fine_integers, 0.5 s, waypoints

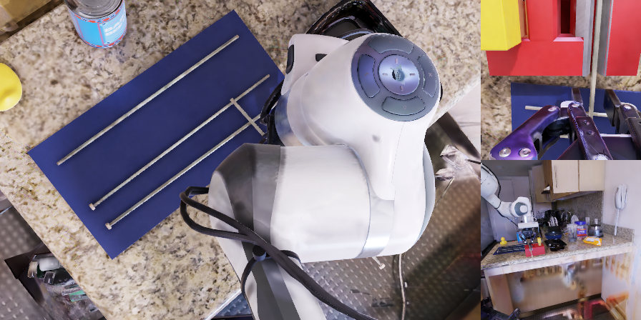R 549 26 54, 0 0 -100, -66 75 0, 29. Camera 455 200 708, 10 -19 -98, -2 -98 19
54902,2603,5450,11163,-29343,2,2932

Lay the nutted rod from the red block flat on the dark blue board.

54795,2606,5448,11244,-29262,-38,23
